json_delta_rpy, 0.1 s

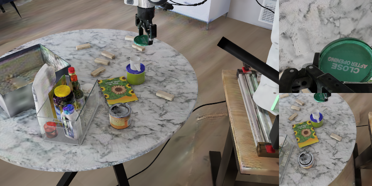R 525 -208 169, 1 -2 -100, -56 83 -2, 82. Camera 425 992 814, 8 -78 -62, -99 -10 -1

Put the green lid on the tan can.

{"arm": {"position": {"x": 2.8, "y": 14.3, "z": 3.1}, "rotation": {"roll": 0.0, "pitch": 0.0, "yaw": 1.3}, "grip": 0.48}}
